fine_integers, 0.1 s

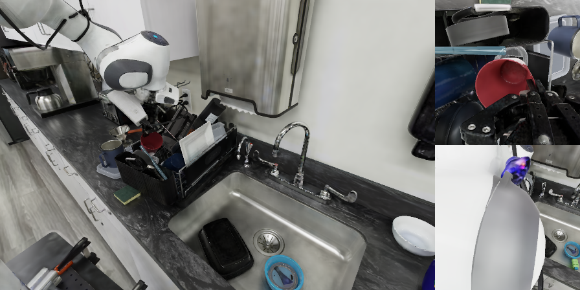R 515 128 391, 6 42 -91, 10 90 43, 5. Camera 71 -458 740, 73 46 -51, 52 -85 -3
51480,12762,39149,1664,30285,6749,457

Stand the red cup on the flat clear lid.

52880,17216,45949,525,30290,5110,0
